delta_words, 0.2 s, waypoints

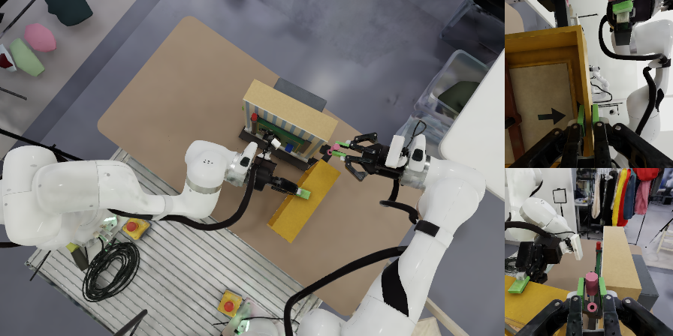R 228 887 174, -91 26 33, 34 -1 94, 16. L 143 940 55, 93 2 -36, 1 -100 -1, 7. Camera 1267, 0 99 14, 100 0 0

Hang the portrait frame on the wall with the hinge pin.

R down 11 tipaway 0 close 16 L right 0 tipaway 0 close 7
